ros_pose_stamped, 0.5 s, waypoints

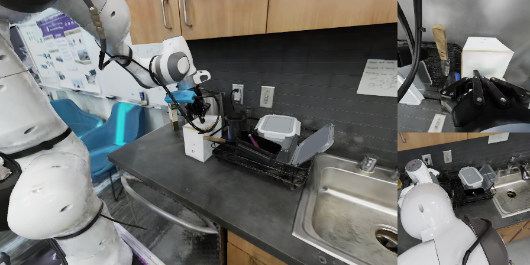R 542 20 184, 23 -13 -96, 5 99 -12, 1. Camera -64 -407 504, 71 53 -45, 57 -82 -7
pose: {position: {x: 0.5425, y: 0.0197, z: 0.1841}, orientation: {x: 0.017, y: 0.991, z: -0.063, w: 0.118}}
gripper: {position: 0.0006}

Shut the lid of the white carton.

pose: {position: {x: 0.5383, y: 0.0115, z: 0.1893}, orientation: {x: 0.015, y: 0.991, z: -0.043, w: 0.123}}
gripper: {position: 0.0003}
